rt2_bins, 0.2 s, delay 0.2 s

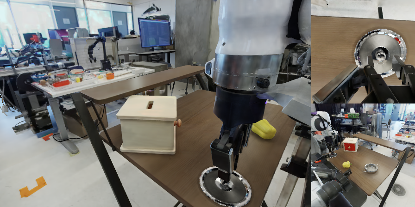R 433 292 44, -1 1 -100, -10 100 1, 36. Camera 342 559 287, 69 -62 -37, -68 -73 -4

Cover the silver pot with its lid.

0 128 128 126 128 128 128 152
